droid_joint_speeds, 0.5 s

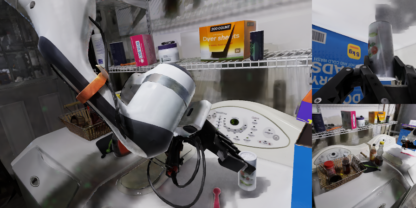R joints -12 18 -12 -121 -111 165 130, 618 -261 107, 53 -53 -66, 71 70 1, 41. Camera 200 -481 416, 58 76 -29, 76 -63 -13

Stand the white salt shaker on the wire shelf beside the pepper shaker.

[-0.02, -0.16, 0.10, 0.12, 1.03, 0.15, -1.27, 0.99]
